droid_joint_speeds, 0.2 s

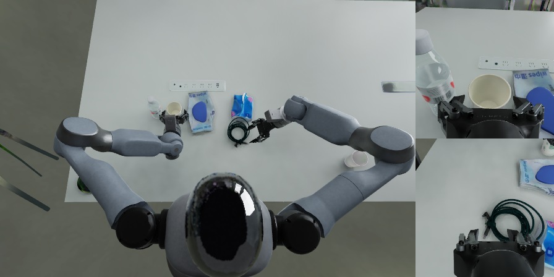R joints -140 -36 77 95 41 1 -47, 399 -168 69, -12 49 -86, 97 24 0, 56. L joints 155 47 -78 -111 -109 -26 -58, 536 191 52, 77 6 -63, 7 -100 -1, 94. Camera 28 31 1227, 30 0 -96, 1 -100 1

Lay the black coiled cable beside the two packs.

[-0.23, -0.31, 0.00, -0.17, -0.09, 0.19, 0.09, 0.46, -0.13, -0.13, 0.04, -0.35, 0.10, -0.02, -0.22, 0.09]
